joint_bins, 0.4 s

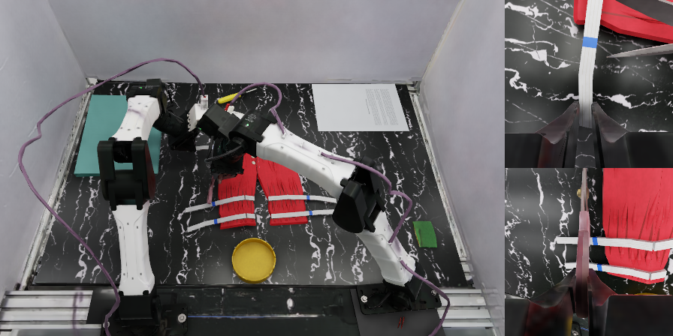R joints 53 132 131 -66 7 61, 317 114 137, 35 23 -91, -11 -95 -28, 9. L joints -3 137 119 -68 42 82, 469 187 52, 2 -67 -74, -100 -5 2, 12. Camera -171 92 945, 52 -7 -85, -10 -100 2

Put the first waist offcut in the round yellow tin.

128 128 128 128 128 128 0 128 129 129 127 128 128 0
